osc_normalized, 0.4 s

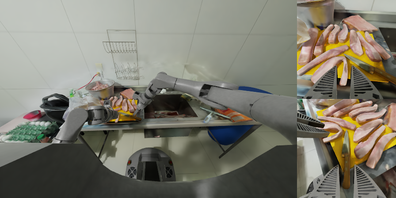R 310 139 84, 19 46 -87, 92 -38 0, 41. L 283 308 88, 70 12 -71, 17 -98 0, 40. Base. Camera -228 26 607, 82 0 -57, 0 -100 1

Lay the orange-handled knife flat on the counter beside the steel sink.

[0.036, 0.012, -0.031, -0.005, -0.016, 0.003, 0.29, 0.000, 0.000, 0.000, 0.000, 0.000, 0.000, 0.32, 0.000, 0.000, 0.000]
